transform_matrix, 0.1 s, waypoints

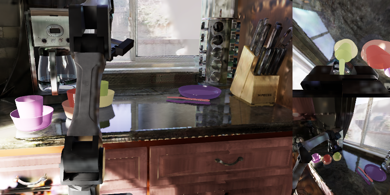R 504 18 156, 35 8 -93, -84 46 -27, 13. Camera -456 -73 298, 96 -11 -27, -12 -99 0
matrix: -0.410 -0.844 0.347 0.504 -0.883 0.462 0.080 0.018 -0.228 -0.273 -0.935 0.156; gripper: 0.013

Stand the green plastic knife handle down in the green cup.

matrix: -0.420 -0.851 0.316 0.508 -0.889 0.456 0.047 0.008 -0.184 -0.261 -0.948 0.116; gripper: 0.000
